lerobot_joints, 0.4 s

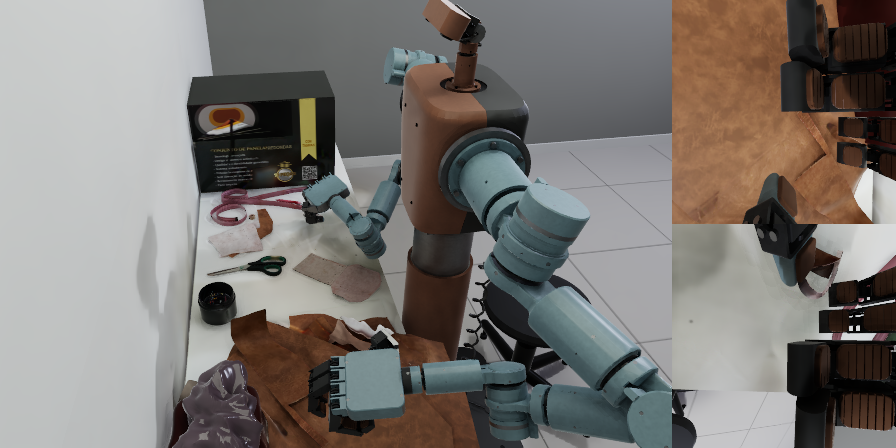R joints 102 -109 32 47 -71 -126 -84, 267 -363 35, -19 -12 -98, 3 99 -12, 26, tips -70 -78 103, -79 -122 115, -50 -118 108, -14 -81 61, 5 -92 53. L joints -18 -23 -113 138 -110 37 -131, 274 388 150, -9 -24 -97, 95 26 -15, 60, tips -74 72 109, -83 141 115, -60 154 113, -12 83 61, 8 92 53. Camera 356 1006 943, -8 -82 -56, -99 10 0
{"right_j1.pos": 101.6, "right_j2.pos": -109.5, "right_j3.pos": 32.1, "right_j4.pos": 47.2, "right_j5.pos": -70.9, "right_j6.pos": -125.9, "right_j7.pos": -83.6, "right_grip.pos": 18, "right_thumb_x.pos": -70.2, "right_thumb_y.pos": -78.0, "right_thumb_z.pos": 102.8, "right_index_x.pos": -78.8, "right_index_y.pos": -121.6, "right_index_z.pos": 115.3, "right_middle_x.pos": -50.0, "right_middle_y.pos": -118.5, "right_middle_z.pos": 107.5, "right_ring_x.pos": -14.1, "right_ring_y.pos": -81.4, "right_ring_z.pos": 61.3, "right_little_x.pos": 5.4, "right_little_y.pos": -91.8, "right_little_z.pos": 52.7, "left_j1.pos": -17.5, "left_j2.pos": -23.2, "left_j3.pos": -112.6, "left_j4.pos": 137.8, "left_j5.pos": -110.0, "left_j6.pos": 36.5, "left_j7.pos": -131.1, "left_grip.pos": 40, "left_thumb_x.pos": -73.6, "left_thumb_y.pos": 72.0, "left_thumb_z.pos": 109.3, "left_index_x.pos": -83.0, "left_index_y.pos": 140.8, "left_index_z.pos": 115.1, "left_middle_x.pos": -60.2, "left_middle_y.pos": 153.9, "left_middle_z.pos": 113.5, "left_ring_x.pos": -12.1, "left_ring_y.pos": 82.6, "left_ring_z.pos": 61.4, "left_little_x.pos": 8.2, "left_little_y.pos": 91.9, "left_little_z.pos": 52.9}

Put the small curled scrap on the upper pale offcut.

{"right_j1.pos": 101.2, "right_j2.pos": -110.4, "right_j3.pos": 34.1, "right_j4.pos": 46.6, "right_j5.pos": -73.8, "right_j6.pos": -125.2, "right_j7.pos": -84.0, "right_grip.pos": 16, "right_thumb_x.pos": -70.4, "right_thumb_y.pos": -78.1, "right_thumb_z.pos": 102.9, "right_index_x.pos": -79.1, "right_index_y.pos": -122.3, "right_index_z.pos": 115.5, "right_middle_x.pos": -50.1, "right_middle_y.pos": -118.5, "right_middle_z.pos": 107.6, "right_ring_x.pos": -14.1, "right_ring_y.pos": -81.6, "right_ring_z.pos": 61.6, "right_little_x.pos": 5.4, "right_little_y.pos": -91.8, "right_little_z.pos": 52.8, "left_j1.pos": -17.5, "left_j2.pos": -23.2, "left_j3.pos": -112.6, "left_j4.pos": 137.8, "left_j5.pos": -110.0, "left_j6.pos": 36.5, "left_j7.pos": -131.1, "left_grip.pos": 41, "left_thumb_x.pos": -73.4, "left_thumb_y.pos": 72.6, "left_thumb_z.pos": 108.8, "left_index_x.pos": -82.8, "left_index_y.pos": 140.3, "left_index_z.pos": 115.1, "left_middle_x.pos": -60.1, "left_middle_y.pos": 153.8, "left_middle_z.pos": 113.5, "left_ring_x.pos": -12.1, "left_ring_y.pos": 82.4, "left_ring_z.pos": 61.1, "left_little_x.pos": 8.2, "left_little_y.pos": 91.9, "left_little_z.pos": 52.9}
